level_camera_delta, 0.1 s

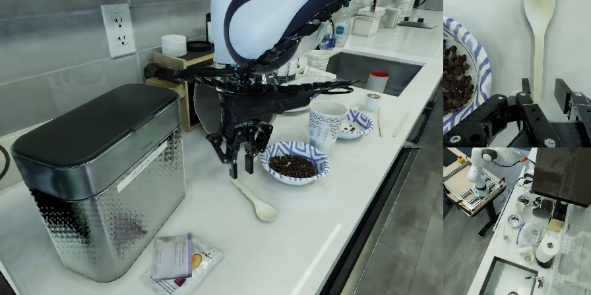R 43 354 465, 6 99 -13, -89 0 -46, 34. Camera 401, 0 54 84, 100 -1 0

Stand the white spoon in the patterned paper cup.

R498509499500499500500
